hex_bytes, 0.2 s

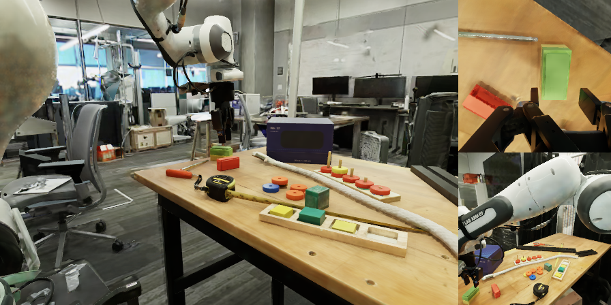R -15 150 887, 4 100 -1, 33 0 94, 45. Camera 220, 0 21 98, 100 1 0

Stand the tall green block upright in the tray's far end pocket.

6FC6ED7AF7EC783707750
